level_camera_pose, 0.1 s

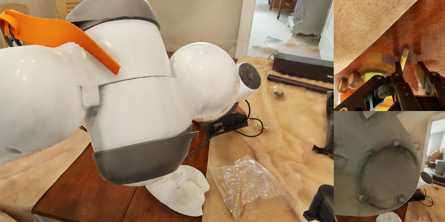R 91 575 787, -30 76 58, -90 -3 -43, 28. Camera 595, 0 58 82, 100 0 0
R523644447470576558410497457028

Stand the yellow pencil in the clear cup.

R524646447472577558409500458025
